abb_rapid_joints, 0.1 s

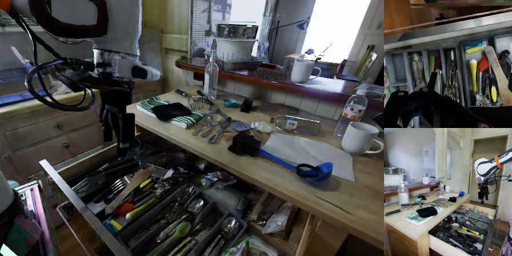R joints -10 -37 -8 -154 -13 106 -11, 269 -126 130, -22 -7 -97, 1 100 -7, 84. Camera 151 -533 402, 58 66 -48, 76 -65 3
MoveAbsJ [-9.7,-36.7,-8.5,-153.8,-12.9,106.3,-10.5], vmax, fine, tool0;
g_MoveTo 84.0;

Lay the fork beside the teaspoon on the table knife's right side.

MoveAbsJ [-7.2,-28.5,-8.0,-147.5,-10.4,109.3,-10.5], vmax, fine, tool0;
